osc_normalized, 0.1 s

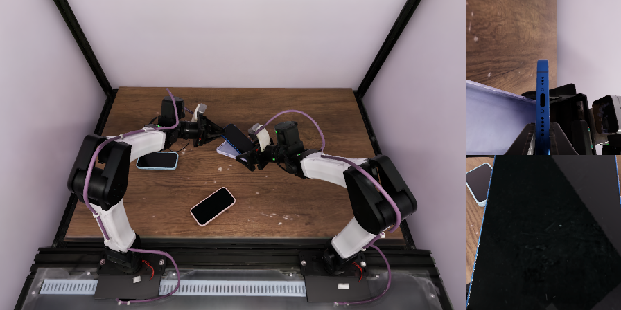R 341 -40 110, 39 77 -51, 79 -56 -24, 75. L 389 41 157, 19 -93 -33, -1 -33 94, 8. Camera -148 4 845, 54 0 -84, 1 -100 1

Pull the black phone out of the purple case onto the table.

[-0.020, -0.066, 0.001, -0.006, -0.018, -0.027, -0.62, 0.059, 0.025, 0.024, -0.007, 0.016, 0.014, 1.00]
